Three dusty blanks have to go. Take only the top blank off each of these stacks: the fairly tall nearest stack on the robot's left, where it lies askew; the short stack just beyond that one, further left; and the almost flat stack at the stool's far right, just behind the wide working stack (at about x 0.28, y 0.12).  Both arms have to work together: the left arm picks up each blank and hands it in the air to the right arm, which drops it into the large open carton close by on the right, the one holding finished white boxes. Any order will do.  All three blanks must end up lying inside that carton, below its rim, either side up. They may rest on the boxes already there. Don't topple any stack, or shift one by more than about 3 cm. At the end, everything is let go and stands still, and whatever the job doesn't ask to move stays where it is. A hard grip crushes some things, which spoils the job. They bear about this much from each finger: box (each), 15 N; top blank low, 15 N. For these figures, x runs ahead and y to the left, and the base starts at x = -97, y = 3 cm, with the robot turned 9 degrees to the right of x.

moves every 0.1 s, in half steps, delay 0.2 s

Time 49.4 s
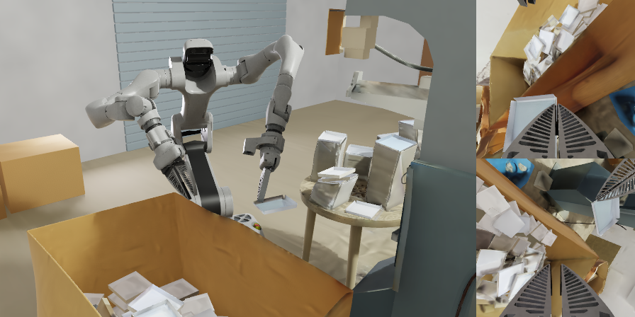C520 R466642549551572453578439491016e372609649 L517657565477573436490563577001e543538687 E500533

R501506503e492490500 L380498463501546496500e461572450
L406510473503532499500
R503504503 L418510481503524499500
R503504503 L443506489503516499500
R502504501 L461506492500510500500
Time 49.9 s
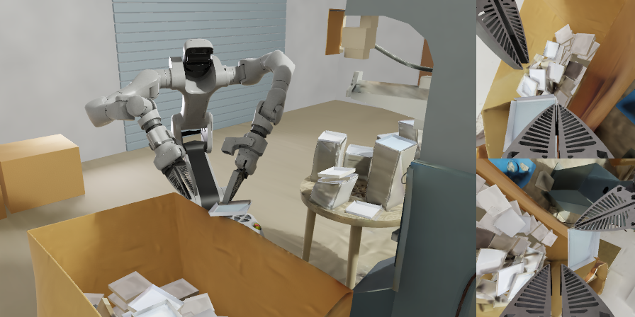C520 R466643549551572453579439493016e371608649 L489654556458575449521563575001e533551677 E500533

R501504503 L480506498
L489504503
L495502503
L495502503
L495500503
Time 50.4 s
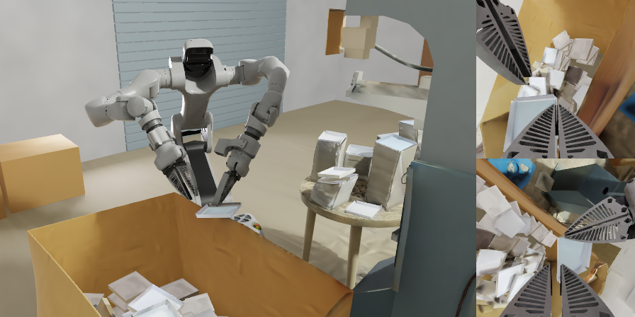C520 R467643549551572453579439493016e371608649 L483655554455575452525562574001e528556673 E500533

L496500501
hold
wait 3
R506508494
R512516489503500499500
R517524480
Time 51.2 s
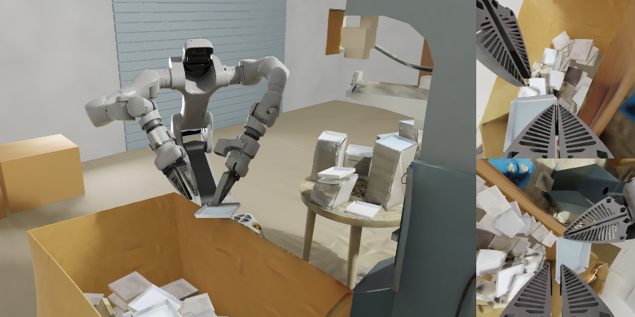C520 R467644549551572453579439493016e371608648 L482655554455575452525562574001e528556673 E500533

R522528477503498499500
R520526481
R515522486
R514518490
R511516491
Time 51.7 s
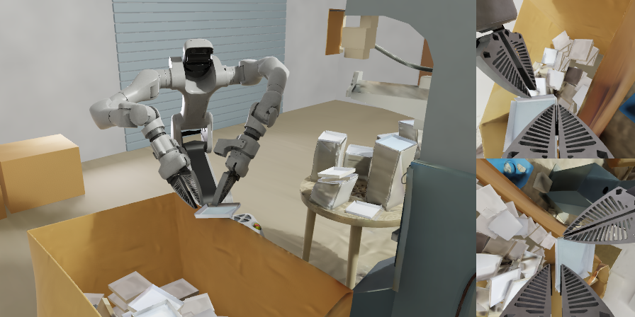C520 R471649545553572455578438492016e377609646 L482655554455575452525562574001e528556673 E500533

R506510494500500500489
R501504496499500502488
hold
hold
hold
